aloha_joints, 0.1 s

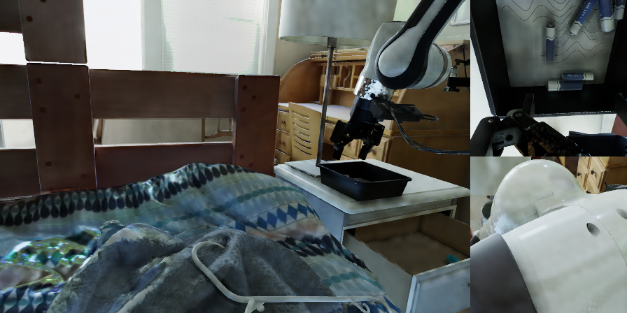R joints -21 31 4 -123 -5 167 14, 597 -163 148, 22 -4 -98, 43 90 6, 86. Camera 280 671 359, 63 -73 -25, -75 -66 4
[-0.365, 0.546, 0.078, -2.147, -0.085, 2.918, 0.238, 0.98]

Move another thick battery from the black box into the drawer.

[-0.354, 0.618, 0.066, -2.106, -0.087, 2.952, 0.241, 0.97]
